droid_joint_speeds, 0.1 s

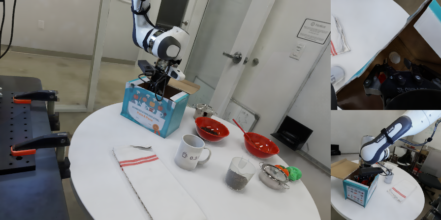R joints 13 57 6 -91 -2 138 31, 599 221 71, -17 4 -98, 22 98 0, 57. Camera 119 -518 474, 56 72 -41, 83 -49 27

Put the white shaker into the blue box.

[-0.01, -0.12, 0.01, -0.07, 0.00, -0.05, 0.01, 0.32]
